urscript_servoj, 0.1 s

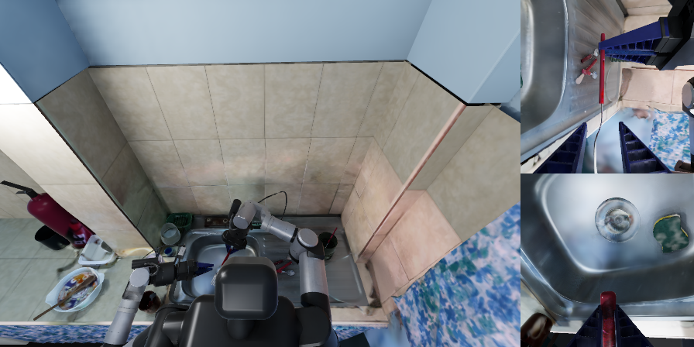R joints -92 -26 56 -75 -95 85 -2, 356 98 142, -9 33 -94, -35 -89 -28, 13. L joints 15 49 22 -124 119 71 67, 271 172 171, 32 -88 -34, 9 -33 94, 32. Camera -111 -69 1156, 70 1 -71, 0 -100 -2
servoj([-1.5998, -0.4531, 0.9790, -1.3176, -1.6607, 1.4845, -0.0339]) # right
rq_move(223) # right
servoj([0.2625, 0.8581, 0.3914, -2.1641, 2.0739, 1.2407, 1.1745]) # left
rq_move(176) # left

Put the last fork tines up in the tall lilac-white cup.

servoj([-1.5974, -0.4564, 0.9758, -1.3178, -1.6623, 1.4835, -0.0377]) # right
rq_move(255) # right
servoj([0.2558, 0.8591, 0.3894, -2.1606, 2.0775, 1.2405, 1.1708]) # left
rq_move(175) # left
